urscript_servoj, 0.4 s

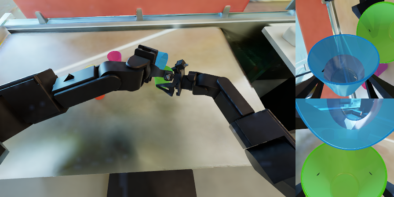R joints -23 18 24 -73 -23 53 12, 573 -34 151, 34 90 -27, 93 -36 0, 69. L joints 48 -27 -71 105 -18 -25 -53, 596 15 245, 84 -32 -44, -39 20 -90, 67. Torso joints 40. Base. Camera 219 26 602, 50 0 -87, -1 -100 0
servoj([-0.3949, 0.3208, 0.4247, -1.2737, -0.3939, 0.9195, 0.2117]) # right
rq_move(79) # right
servoj([0.8301, -0.4715, -1.2404, 1.8331, -0.3101, -0.4330, -0.9297]) # left
rq_move(84) # left
set_torso([0.040])
set_base([0.000, 0.000, 0.0000])

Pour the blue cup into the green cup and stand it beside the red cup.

rq_move(97) # right
servoj([0.8301, -0.4715, -1.2397, 1.8395, -0.2840, -0.4230, -0.9271]) # left
rq_move(102) # left
